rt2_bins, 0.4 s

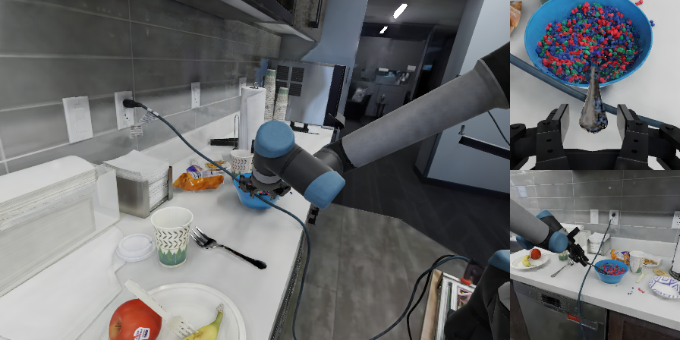R 571 44 96, 36 -54 -76, -83 -56 0, 44. Camera 204 652 460, 51 -77 -38, -81 -58 10

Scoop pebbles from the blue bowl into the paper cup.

0 128 128 128 128 128 128 123
